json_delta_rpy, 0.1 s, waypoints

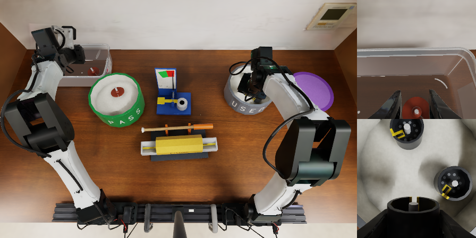R 453 -280 120, 38 -17 -91, -41 -91 0, 44. L 614 421 160, 80 1 -60, 0 -100 -2, 26. Camera 43 1 785, 39 1 -92, 1 -100 0

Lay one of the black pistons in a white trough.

{"right": {"position": {"x": -19.8, "y": 16.6, "z": 28.8}, "rotation": {"roll": -0.8, "pitch": -0.9, "yaw": 15.0}, "grip": 0.35}, "left": {"position": {"x": -0.1, "y": -0.8, "z": 0.6}, "rotation": {"roll": -0.2, "pitch": 0.1, "yaw": 0.1}, "grip": 0.28}}
